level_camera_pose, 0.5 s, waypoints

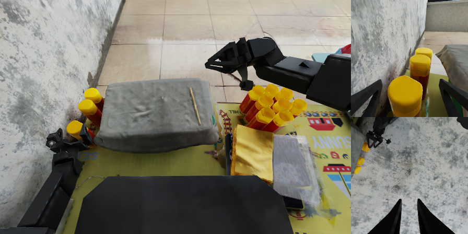R 100 313 356, -95 -1 -32, 15 -90 -40, 23. L -411 563 266, -25 7 97, 97 1 25, 87. Base. Camera 775, 0 87 49, 100 0 0
R525578339405499468515410460023 L397641317475507597597501525087 B500500500

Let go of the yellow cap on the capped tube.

R525578339405499468515410460022 L398641316475507597597501525088 B500500499
